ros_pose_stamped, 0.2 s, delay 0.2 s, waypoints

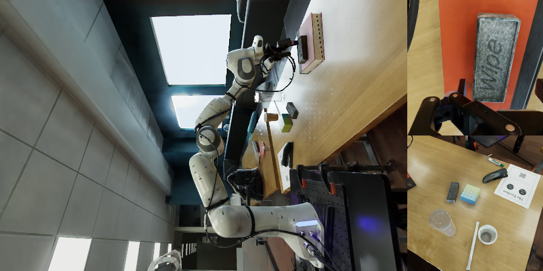R 802 90 99, 17 0 -99, 0 100 0, 88. Camera 207 -832 514, 16 99 4, 0 4 -100
pose: {position: {x: 0.8021, y: 0.0901, z: 0.0991}, orientation: {x: -0.002, y: 0.996, z: -0.002, w: 0.084}}
gripper: {position: 0.0882}

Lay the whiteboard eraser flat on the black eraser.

pose: {position: {x: 0.7656, y: 0.1193, z: 0.1195}, orientation: {x: -0.063, y: 0.995, z: 0.004, w: 0.071}}
gripper: {position: 0.0878}
